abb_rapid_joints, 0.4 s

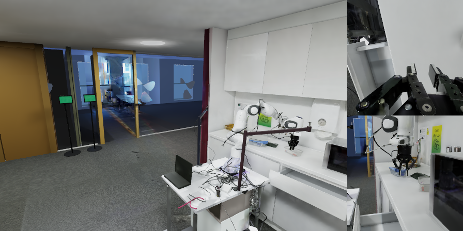R joints 0 10 -36 -114 9 117 58, 470 -309 115, -5 6 -100, 99 -14 -5, 28. Camera -1462 -1264 862, 47 85 -22, 87 -49 0
MoveAbsJ [0.1,9.8,-35.7,-113.8,9.2,117.2,57.7], vmax, fine, tool0;
g_MoveTo 27.9;

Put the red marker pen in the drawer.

MoveAbsJ [-1.8,37.2,-30.5,-74.0,15.3,91.5,72.5], vmax, fine, tool0;
g_MoveTo 28.2;
